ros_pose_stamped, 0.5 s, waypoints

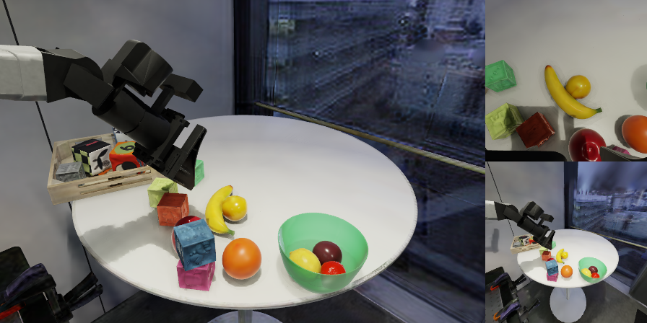R 446 -43 152, 67 0 -74, 0 -100 0, 74. Camera 182 -478 455, 62 62 -48, 70 -71 0
pose: {position: {x: 0.4460, y: -0.0434, z: 0.1522}, orientation: {x: -0.933, y: 0.001, z: -0.360, w: 0.001}}
gripper: {position: 0.0740}

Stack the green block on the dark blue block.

pose: {position: {x: 0.5431, y: 0.0980, z: 0.0916}, orientation: {x: -0.893, y: -0.275, z: -0.340, w: 0.108}}
